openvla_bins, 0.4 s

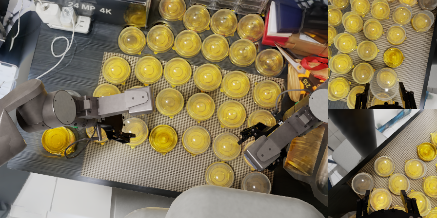R 194 96 1017, -40 47 79, -60 -79 16, 64. L -78 25 1025, 47 12 87, 12 97 -20, 60. Camera 1116, 0 -20 -98

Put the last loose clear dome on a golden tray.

128 128 128 128 128 128 235 167 150 167 128 129 126 213
